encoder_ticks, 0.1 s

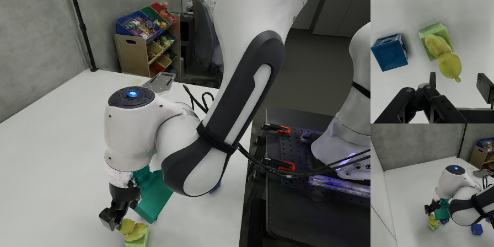R joints 29 38 5 -111 -2 161 45, 556 380 162, 16 15 -98, 16 97 18, 57. Camera 347 554 663, 22 -73 -65, -96 -29 0
2381,2484,2101,787,2021,3884,2565,57

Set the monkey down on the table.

2328,2427,2121,709,2051,3907,2535,58
